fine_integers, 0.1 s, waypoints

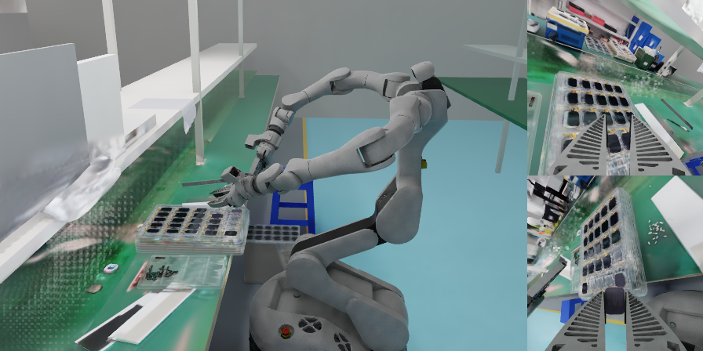R 347 0 158, 28 68 -68, 3 -72 -70, 33. L 422 232 174, 78 -43 -46, -21 -87 46, 38. Base. Camera -70 1716 833, 19 -92 -34, -98 -20 0
34687,-27,15829,-23438,1070,-3516,3302,42209,23249,17427,23146,429,12223,3760,0,0,0

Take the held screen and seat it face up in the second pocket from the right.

35783,4013,14178,-25947,124,-5060,2595,41638,24265,14713,26137,1433,10916,3860,101,-42,-1
